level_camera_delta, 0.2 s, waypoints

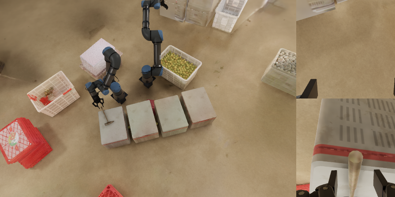R -689 1893 857, 32 74 -59, 88 0 47, 44. L 110 1555 2099, 36 87 34, 66 1 -75, 87. Camera 2165, -6 89 45, 100 7 0

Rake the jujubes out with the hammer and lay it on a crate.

R502514496495500497498 L500500500
